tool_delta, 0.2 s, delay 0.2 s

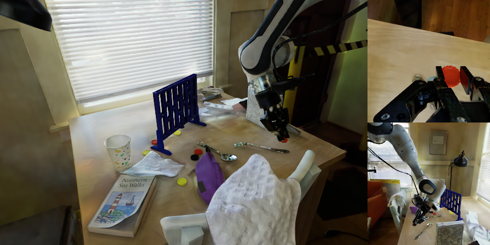R 320 422 653, 31 84 -45, -78 -5 -62, 29. Camera 510, -3 47 88, 100 6 0

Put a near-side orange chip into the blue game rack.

R485541382503463493471
